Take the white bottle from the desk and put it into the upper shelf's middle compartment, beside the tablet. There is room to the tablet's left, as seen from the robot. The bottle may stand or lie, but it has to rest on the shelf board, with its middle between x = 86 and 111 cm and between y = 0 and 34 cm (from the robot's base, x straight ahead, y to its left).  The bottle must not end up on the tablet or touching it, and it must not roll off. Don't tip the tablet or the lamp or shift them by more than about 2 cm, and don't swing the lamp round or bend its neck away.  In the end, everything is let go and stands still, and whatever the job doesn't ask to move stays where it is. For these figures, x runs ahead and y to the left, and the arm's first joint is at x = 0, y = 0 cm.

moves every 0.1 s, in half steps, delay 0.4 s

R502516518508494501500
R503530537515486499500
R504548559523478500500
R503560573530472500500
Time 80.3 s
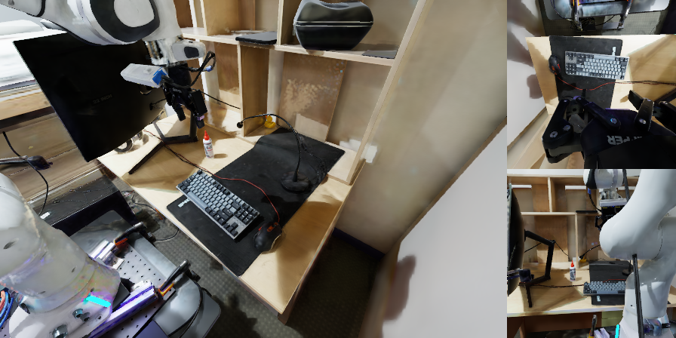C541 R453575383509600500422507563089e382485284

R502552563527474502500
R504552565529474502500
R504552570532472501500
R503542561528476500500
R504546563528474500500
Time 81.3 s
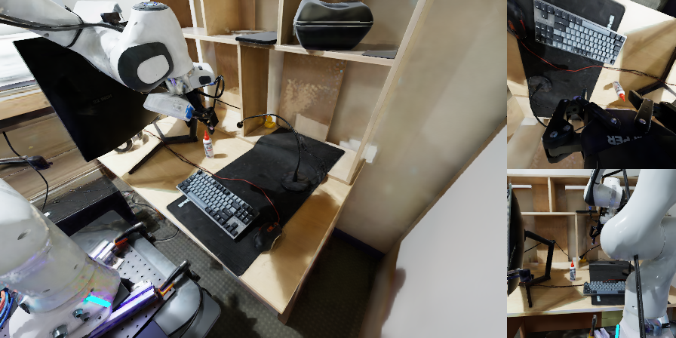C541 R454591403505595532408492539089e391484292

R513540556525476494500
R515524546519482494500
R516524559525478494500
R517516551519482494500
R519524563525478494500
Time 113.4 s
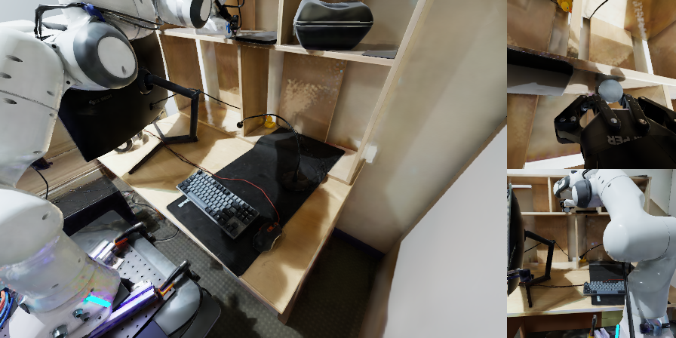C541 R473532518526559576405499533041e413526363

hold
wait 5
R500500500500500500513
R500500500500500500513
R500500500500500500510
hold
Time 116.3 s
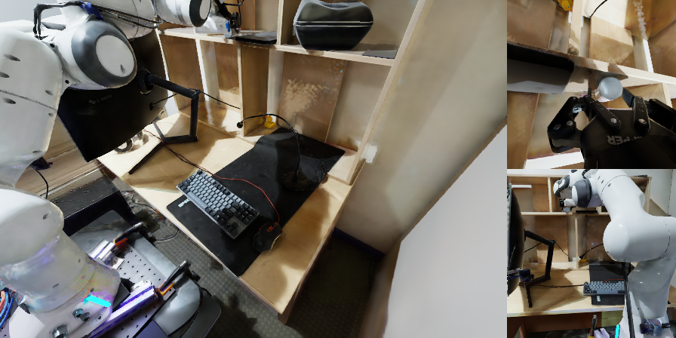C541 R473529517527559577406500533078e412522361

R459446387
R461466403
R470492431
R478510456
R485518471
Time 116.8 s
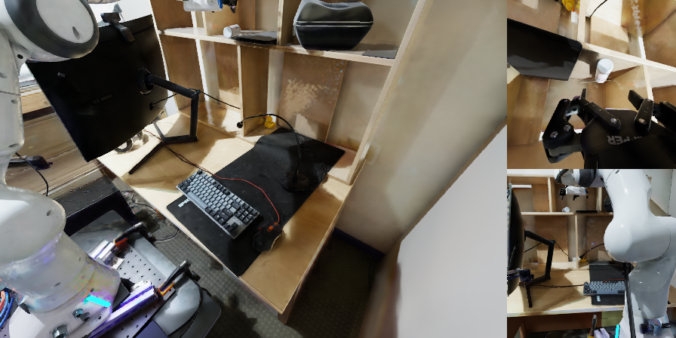C541 R469510503526558577406498533088e407507350

R490518481
R490512486
R490514488
R493518489
R496522492
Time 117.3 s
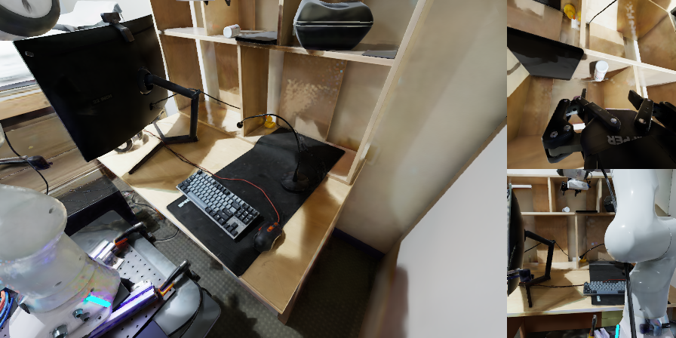C541 R466508496525559576405498532088e404499341

R501520496
R502514501
R500506504
R500500504
R500496504
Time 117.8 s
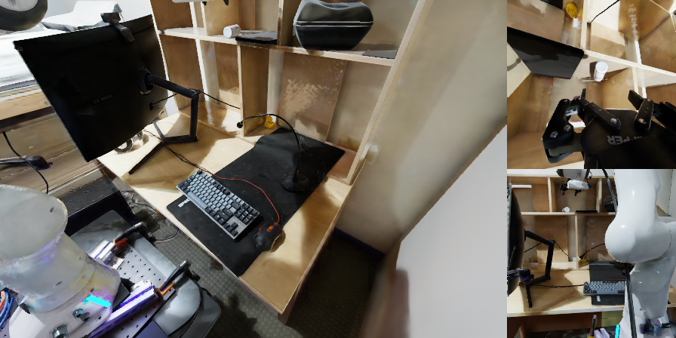C541 R465509494526559576405500532088e403497339

R500496504
R503496503
R503496503
R503496503
R503496503
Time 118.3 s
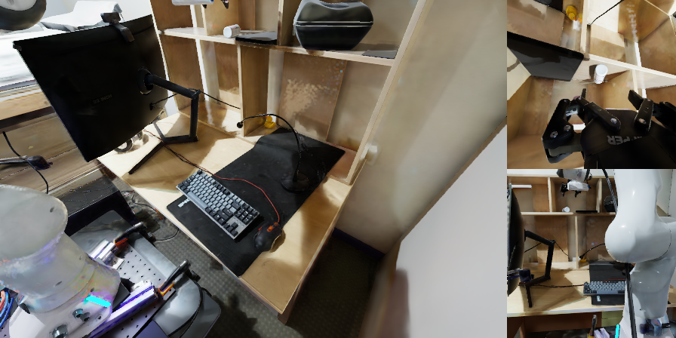C541 R464510494526559576405500532088e403497338

R503496503
R503496503
R503498503
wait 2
R501502503
R501504503
R501504503
R501504503
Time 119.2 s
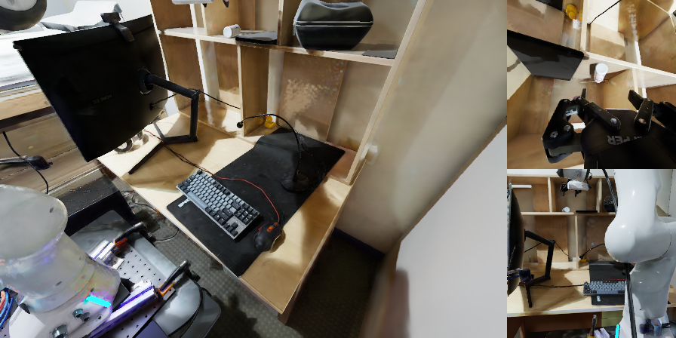C541 R465509494526559577405499532088e403497339

hold
hold
hold
hold
hold
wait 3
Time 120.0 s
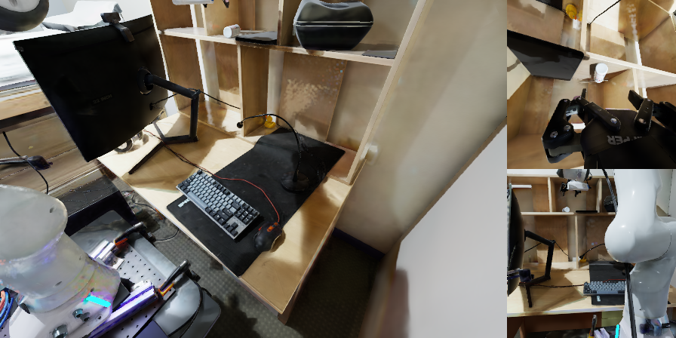C541 R465509494526559577405500532088e403498339

done
